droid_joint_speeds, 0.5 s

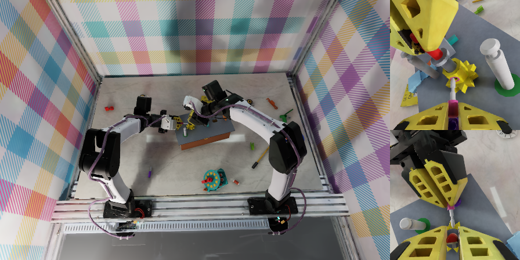R joints 36 105 87 -35 -28 -32, 343 33 174, 16 69 -71, 97 -23 0, 9. L joints -12 99 57 -8 59 81, 347 84 130, 13 -91 -40, -85 11 -52, 8. Camera -162 21 959, 49 -1 -87, -2 -100 -1

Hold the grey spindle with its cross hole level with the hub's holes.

[0.00, 0.00, 0.00, 0.00, 0.00, 0.00, 1.00, -0.02, 0.00, 0.00, 0.03, -0.01, -0.03, 1.00]
